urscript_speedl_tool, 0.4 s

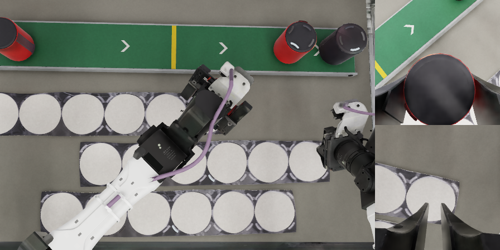R 364 787 24, -10 88 47, 98 1 18, 19. L 98 719 141, 54 55 63, 76 1 -65, 80. Camera 878, 3 99 10, 100 -3 0

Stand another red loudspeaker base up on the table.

speedl(in_tool([0.003, 0.001, 0.002, 0.00, 0.01, 0.00]), a=5) # right
rq_move(206) # right
speedl(in_tool([-0.014, 0.126, 0.058, -0.17, 0.00, 0.10]), a=5) # left
rq_move(88) # left
